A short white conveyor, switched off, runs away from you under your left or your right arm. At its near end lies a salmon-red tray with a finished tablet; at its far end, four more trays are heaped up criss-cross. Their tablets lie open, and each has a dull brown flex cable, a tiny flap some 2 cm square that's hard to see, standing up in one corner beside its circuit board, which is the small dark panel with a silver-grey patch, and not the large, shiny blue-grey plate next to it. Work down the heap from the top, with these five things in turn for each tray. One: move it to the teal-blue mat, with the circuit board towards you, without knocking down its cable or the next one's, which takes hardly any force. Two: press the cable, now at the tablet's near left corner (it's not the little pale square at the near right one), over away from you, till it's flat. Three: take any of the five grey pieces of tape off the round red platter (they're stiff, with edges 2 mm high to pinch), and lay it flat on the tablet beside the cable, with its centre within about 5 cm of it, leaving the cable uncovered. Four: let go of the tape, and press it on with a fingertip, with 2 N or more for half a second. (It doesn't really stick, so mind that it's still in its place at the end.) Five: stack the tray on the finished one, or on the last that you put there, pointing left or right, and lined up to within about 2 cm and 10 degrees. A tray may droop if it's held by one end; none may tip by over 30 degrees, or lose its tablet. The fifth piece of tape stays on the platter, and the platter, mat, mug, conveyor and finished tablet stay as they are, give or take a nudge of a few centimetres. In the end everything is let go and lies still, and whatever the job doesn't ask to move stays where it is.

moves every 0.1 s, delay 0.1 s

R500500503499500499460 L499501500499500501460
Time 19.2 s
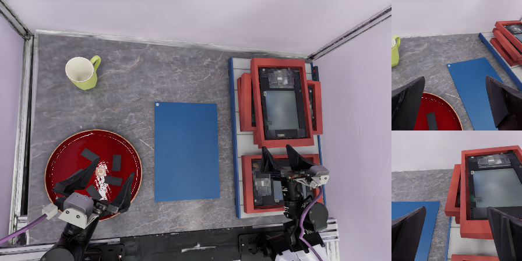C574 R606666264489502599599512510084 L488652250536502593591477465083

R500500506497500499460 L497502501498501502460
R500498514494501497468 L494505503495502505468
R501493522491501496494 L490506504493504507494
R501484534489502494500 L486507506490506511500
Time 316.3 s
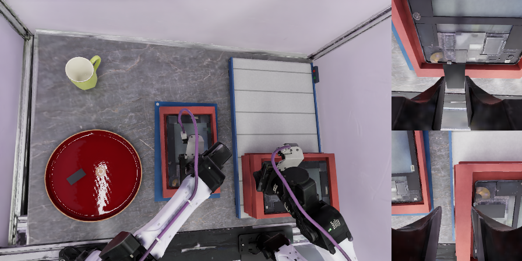C574 R597677244499583556600500501039 L543707237498600503600502507024

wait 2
L501504500
L501508501
L500517501
L499525502499501501500
L498532500
L498534499498502502500
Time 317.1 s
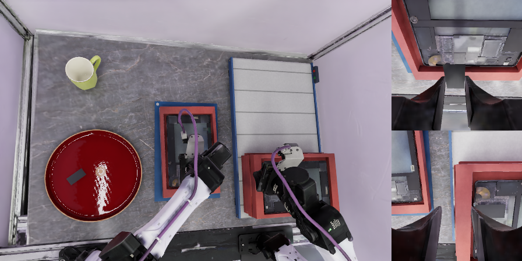C574 R597677244499583556600500501039 L543709238499600504600501507024

L498535499498502502500
L497534498497502502500
L497531498497502502500
L496529497497502503500
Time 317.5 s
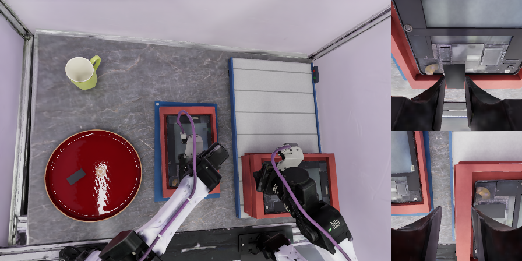C574 R597677244499583556600500501039 L544713238500600505600499507024

L495526497496502503500
L495524496496502504500
L494523496496502504500
L493523495495502504500
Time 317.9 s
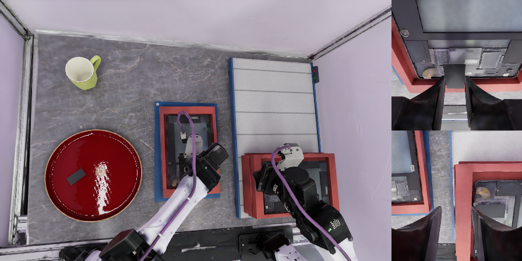C574 R597677244499583556600500501039 L544714239502600506600498507024

L493523495495502504514
L493523494495502505511
L493521495495501504509
L495513497497501503500
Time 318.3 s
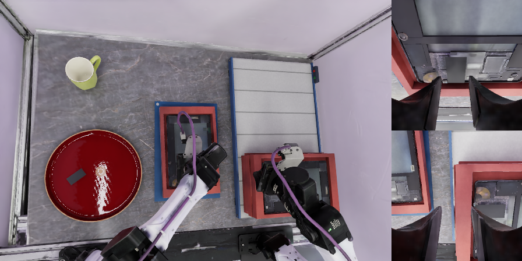C574 R597677244499583556600500501039 L544718238499600504600501506036

L498504499
L498504499
L498500499
L498496499
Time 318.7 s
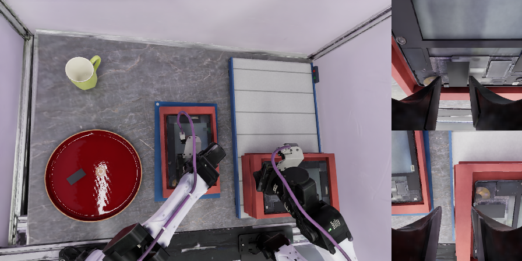C574 R597677244499583556600500501039 L543719238499600503600501505036

L498486499
L499477500
L506473502501499499500
L514470507503499496500
L521478509504499494500
L524488509504499493500
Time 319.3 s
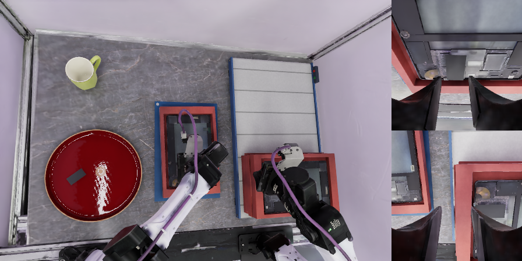C574 R597677244499583556600500501039 L544715239499600503600501505036

L520493505503499495500
L516499504502499495500
L515500504502499495500
L515500503503499495500
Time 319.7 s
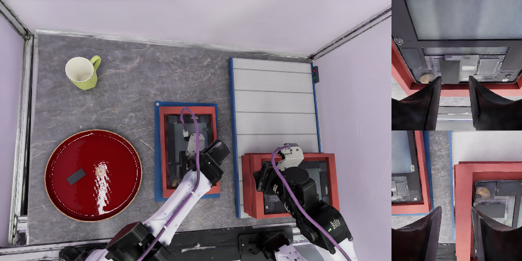C574 R597677244499583556600500501039 L546716240500600504600500505036

L512503501502499496500
L509504499501499497500
L507504498
L507504498
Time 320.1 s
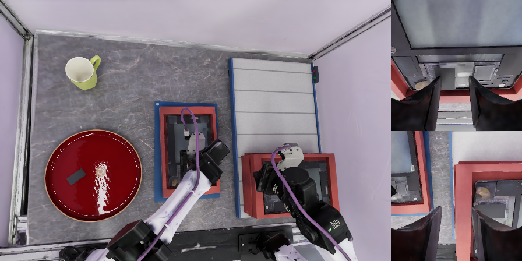C574 R597677244499583556600500501039 L547719241502600505600498505036

L507505498500499499500
L506507498
L507507498
L507507498
L507507498
L507507498
L506507498
L507507498
L507507498
L506507498
L507507498
L507507498
L506507498
L506507498
L506507498
L507507498
L507507498
L507507498
L506507498
L507507498
L506503498
L506500498501499498500
L506488499
L505476499502499497500
R497501499 L501464499502499497500
R495501499 L497452500503499496500
R487503499 L487448500503499497505
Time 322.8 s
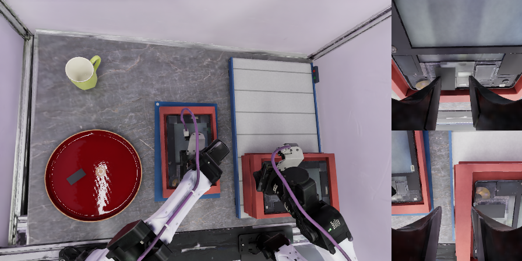C574 R597677244499583556600500501039 L547718240501600504600499505036

R481505498 L479446501505500496505
R469509498 L468451503506500496500
R463511499 L460461503505500497500
R459511500 L454472501504501499500
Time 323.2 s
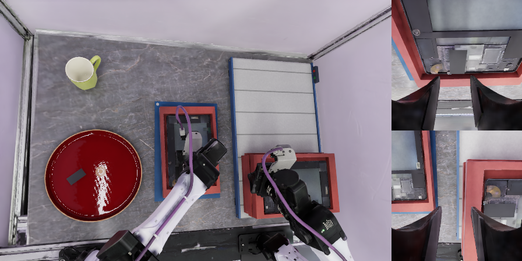C574 R591679243499584555600499504039 L540709240502600506600498505040

R457509501502503501500 L455478501504501499500
R456506502503503502500 L456479502505502499500
R455502504504503502500 L458477504506502498500
R454499506505504503500 L460476506507502498500
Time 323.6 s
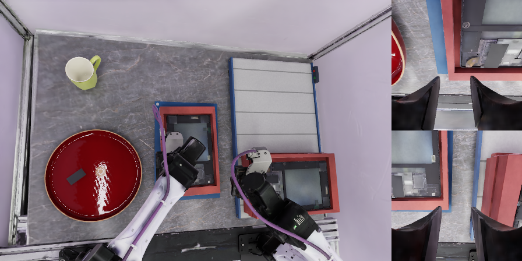C574 R579685240499585552600497506039 L525707239499600503600500506040

R453499506505504503500 L460477507508503498500
R453501504504504503500 L459479506507503499500
R453502503504504503500 L458480505507503499500
R453502503504503502500 L458479505507503499500
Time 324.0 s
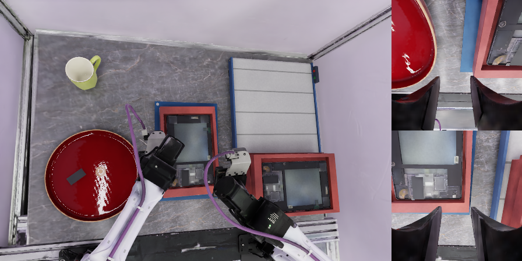C574 R565688240499585553600497507039 L512704239499600505600500506040

R453502502504503502500 L457480505507503499500
R453502502504503502500 L458480505507503499500
R454503501503503502500 L457481504506503500500
R456504500503503502500 L458481503506504500500
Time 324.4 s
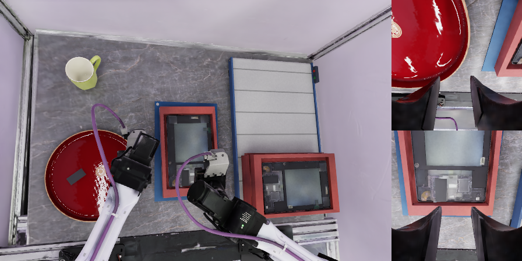C574 R551691239498584554600498507039 L498702240499600506600500506040

R459504500503503501500 L458482503506504500500
R473501499502503500500 L471484501505504500500
R480500499502502500500 L474484500504504500500
R487498499502502499500 L477485499504504500500
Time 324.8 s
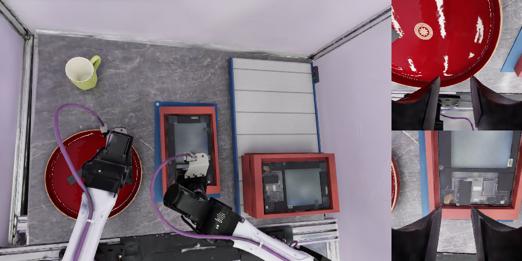C574 R539694239496584554600500507039 L486700241499600509600501505040

R487498500502502499500 L475485498504503500500
R488498499 L481485498504502499500
R492499499 L486485498504502499500
R495498498 L489486498503502499500
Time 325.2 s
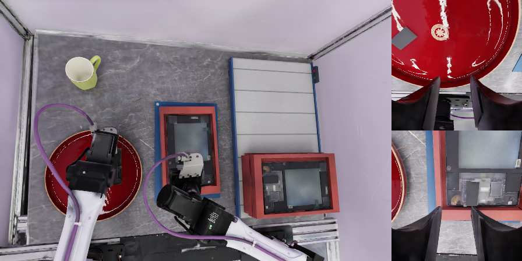C574 R535694239496584555600500506039 L478699241498600509600502503040

R495497499 L489486499503501499500
R495497499 L489486498504501499500
R495497499 L491486499504501499500
R496497499 L494486499504501499500
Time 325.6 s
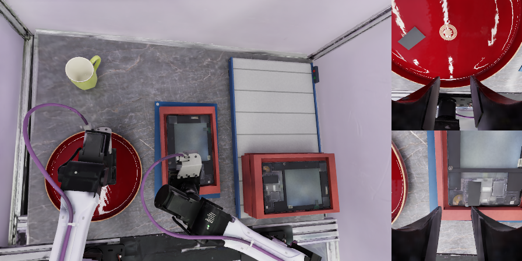C574 R534694239497584555600500506039 L475699241498600509600502503040

R497497499 L494486498504501499500
R498497499 L494486498504501499500
R498497499 L495486498504500499500
R498497499 L497487498504500499500
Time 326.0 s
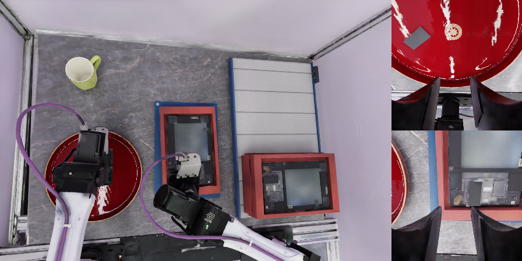C574 R534694239497584555600500506039 L472699241497600509600503502040

R498497499 L500487498503500499500
L501488498503500499500
L501488498503500499500
L501488499504500498500
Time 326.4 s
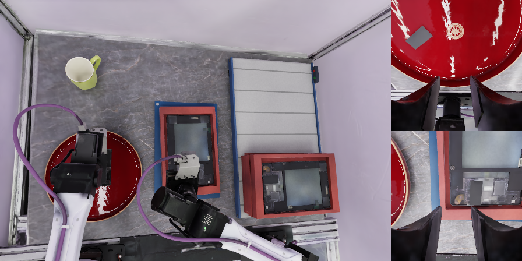C574 R533694239498583556600499505039 L472699241497600509600503502040

L501489500504500499500
L501491501503500499500
L501495501
L501499502
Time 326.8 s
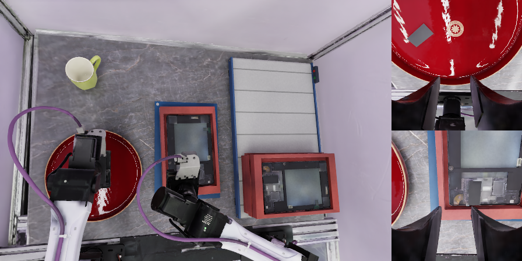C574 R533694239498583556600499505039 L472696240498599512600502502040

L501499503
L500499504
L500499504
L500499503
L500500503
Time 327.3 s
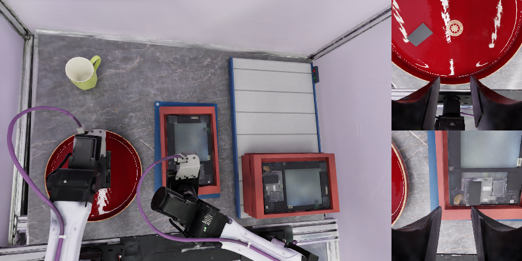C574 R533694239498583556600499505039 L472696240498599512600502502040

hold
hold
hold
hold
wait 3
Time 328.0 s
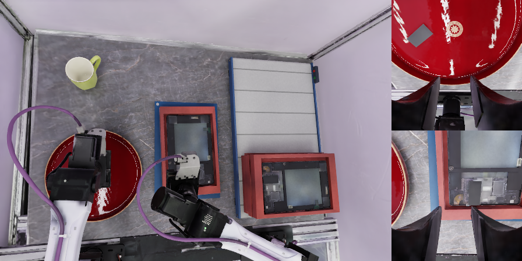C574 R533694239498583556600499505039 L472696240498599512600502502040

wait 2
R498502504501500500506
R497504508502500500506
R492508518504500500505
R489511528506500499500
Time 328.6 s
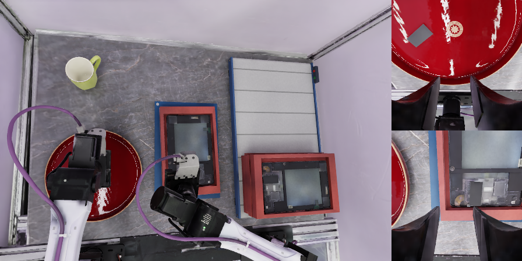C574 R532694239498583556600499505045 L472696240498599512600502502040

R486513536509499499500
R487513543510500499500
R487512545511500499500
R485510546512500499500
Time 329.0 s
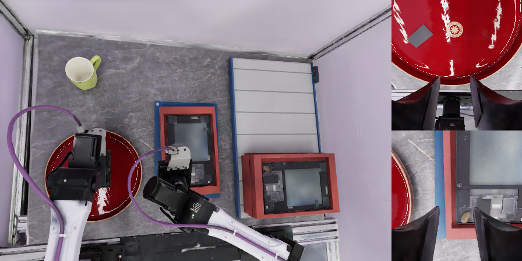C574 R528700248499580560600497505045 L472696241498599512600502502040

R485511543512499499500
R487514539511499499500
R492520530509499499500
R495522522507500500500
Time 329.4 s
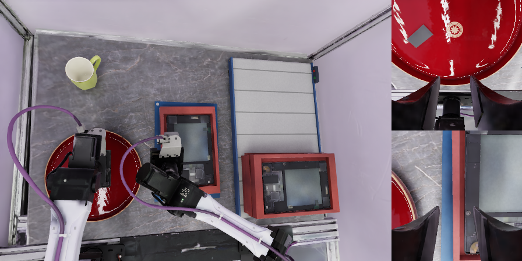C574 R523706258499575567600496506045 L472696241498599512600502502040

R498518515506500500500
R503520508503500499500
R506523505
R507524503
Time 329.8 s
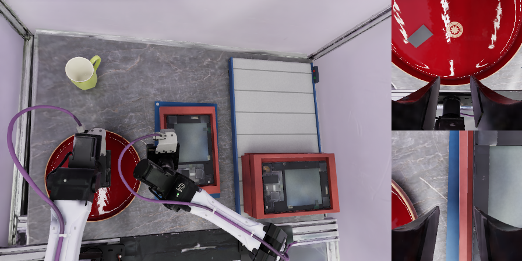C574 R520710262497571570600498506045 L472696241498599512600502502040

R508522502500500497500
R509520501500500497500
R509518501500500497500
R509517501500500497500
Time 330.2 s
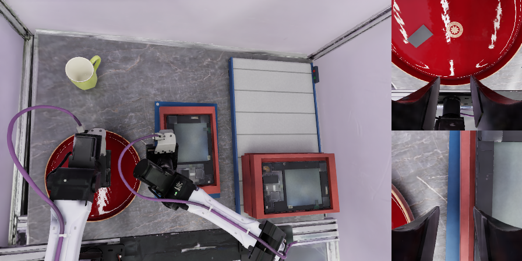C574 R520714262497571570600498506045 L472696241498599512600502502040

R509516501499501496500
R510516500499501496500
R510516500499501496500
R510512501499501497500
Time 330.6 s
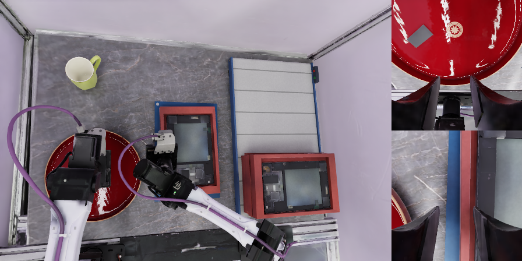C574 R521717262497571570600497507045 L472696241498599512600502502040

R509510501
R509510500500501497500
R509510500
R509510500
R510510500499500497500
R509509500499500497500
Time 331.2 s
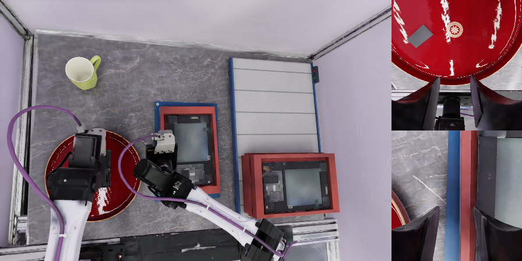C574 R521718262498571570600497506045 L472696241498599512600502502040

R506505501
R506503501
R506502500
R506502500
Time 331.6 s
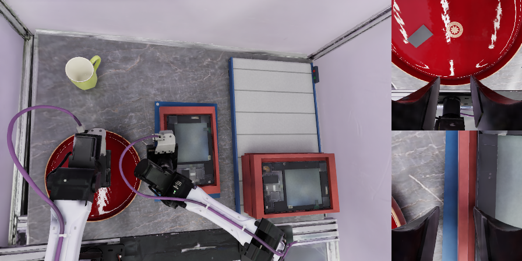C574 R521719262498571570600497506045 L472696241498599512600502502040

R505501500
R503501499
R502500499
R502500498
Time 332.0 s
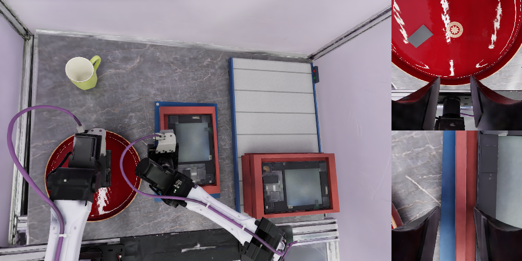C574 R522720263499572570600496507045 L472696241498599512600502502040

R502500498
R502500498
R502500498
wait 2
R501500499500500500463
R502500499500500500463
R500501499500500501474
R494500497499499504500
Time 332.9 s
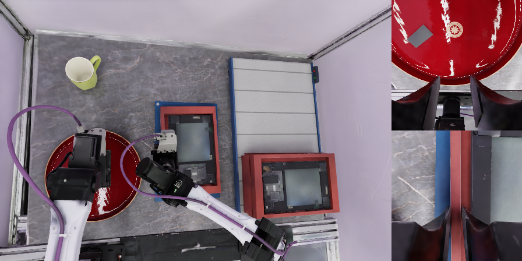C574 R525719263502571570600492506014 L472696241498599512600502502040

R495501497499499504500
R496502497499499504500
R497505495499499503514
R497508495498499503500
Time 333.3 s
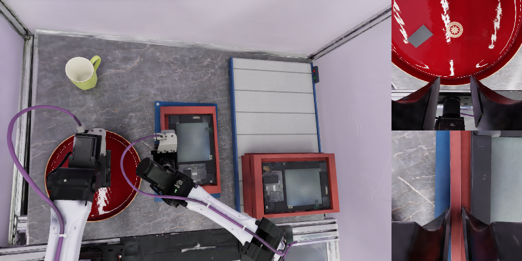C574 R525719263502571571600492505014 L472696241498599512600502502040

R497510494498499502500
R498508494498499502489
R498507494498499502488
R497505494498499502490
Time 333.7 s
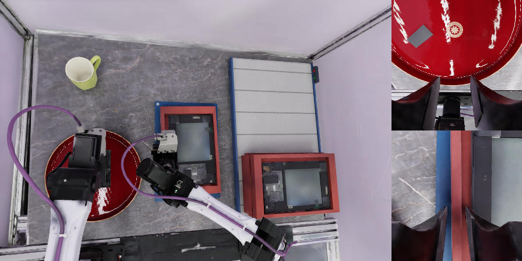C574 R525719263501570572600493505020 L472696241498599512600502502040

R494503495497499503500
R494503495497499503484
R494503495497499503484
R494502495498499503487
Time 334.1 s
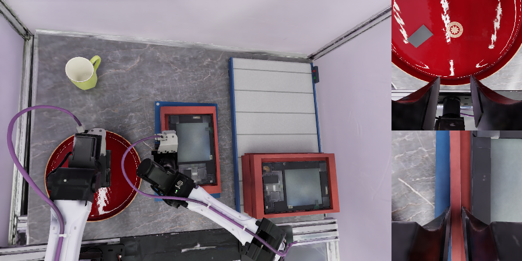C574 R525719263501569572600493505014 L472696241498599512600502502040

R494502495498499503487
R494503495498499503487
R494503495498499503490
R495503495498499503490
R496503496497499503490
R497503496497499502490
R497502497498499502490
R497503496498499502490
R497502496498499502490
R497502496498499502490
R497499498499499502490
R497495500500499503490
R496484505504500503490
R494473510507501504490
R493457513509501505490
R494441516511501505490
R495423515511501505490
R494424514512501506490
R492427516513501507490
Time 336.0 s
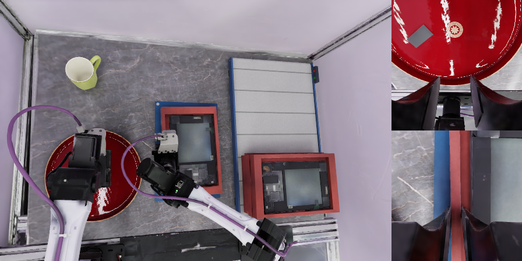C574 R525717263502571571600492505013 L472696241498599512600502502040

R493417515514502508490
R494425515513502507490
R493430516513502507490
R497418511513502507490
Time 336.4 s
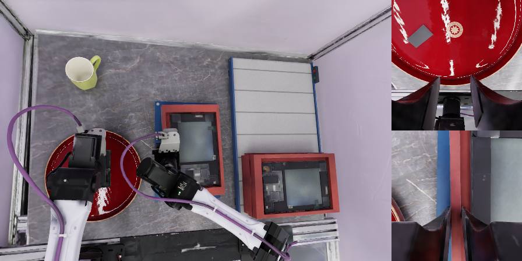C574 R525710263502570571600493505013 L472696241498599512600502502040

R497424511513502507490
R496427512513502507490
R497414509513501508490
R497422508513501507490
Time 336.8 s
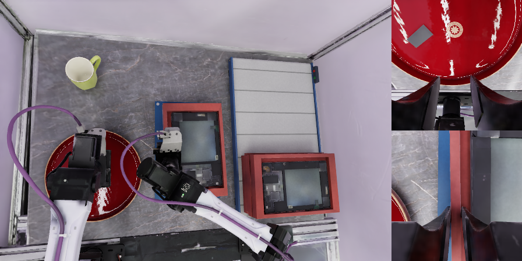C574 R525703263502571571600493505013 L472696241498599513600502502040

R497428509513501507490
R499417503513501507490
R499425503512501507490
R497429504513501507490
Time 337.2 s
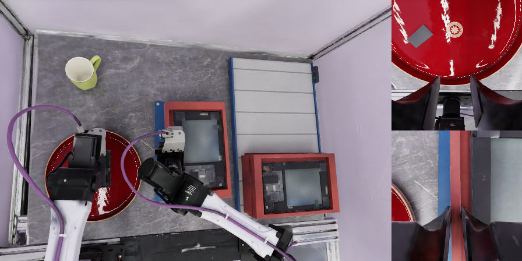C574 R526695262502571571600493504013 L472696241498599513600502502040

R499419499512501507490
R501428500511501506490
R503412498512502507490
R508413495511503506490
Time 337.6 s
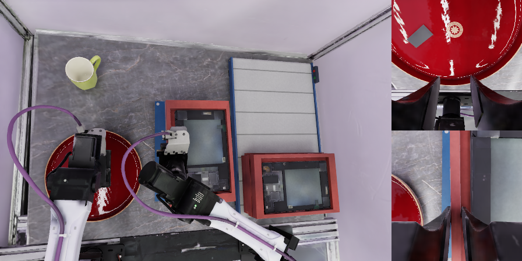C574 R525684261500570572600496504013 L472696241498599513600502502040

R510427496510503503490
R519440498509506502490
R529462499507509498490
R542476502506514496490
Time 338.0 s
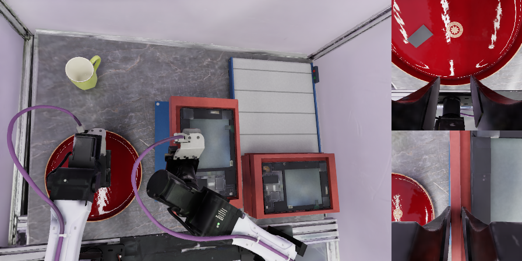C574 R527667258497568573600503502013 L472696241498599513600502502040

R549475508508517498490
R554473512510520500490
R562468514512522501490
R548458514515517503490
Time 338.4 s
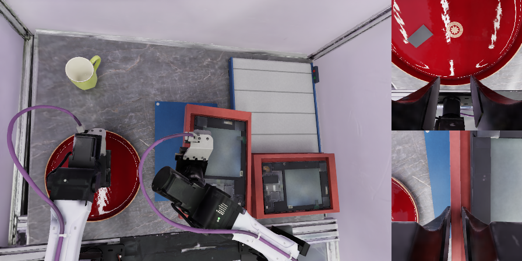C574 R537672256510574567599496490013 L472696241498599513600502502040

R548457513516516502490
R548460512516516502490
R555467512514518500490
R560469513513520499490
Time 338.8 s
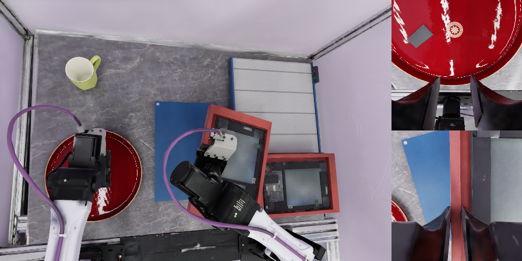C574 R549671257519573565597497475013 L472696241498599513600502502040

R562468515514521499490
R562469512514521498490
R562470510513520497490
R561470509513519497490
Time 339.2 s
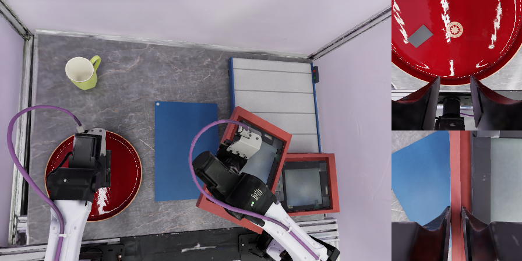C574 R564671259531573560590498456013 L472696241498599513600502502040

R562471509513519496490
R562472508512519495490
R562472508512518495490
R562473507511518494490
